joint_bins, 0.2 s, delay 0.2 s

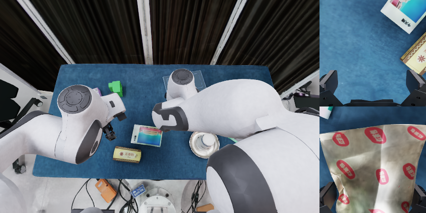R joints 15 25 3 -133 -3 158 33, 493 -86 27, 1 1 -100, -85 -53 -1, 85. L joints 2 -21 -14 -162 1 148 2, 379 186 182, 12 7 -99, -86 -50 -14, 85. Camera 185 -20 861, 37 0 -93, 2 -100 0

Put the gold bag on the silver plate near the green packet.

128 127 128 128 128 128 128 225 128 128 128 128 128 128 128 255
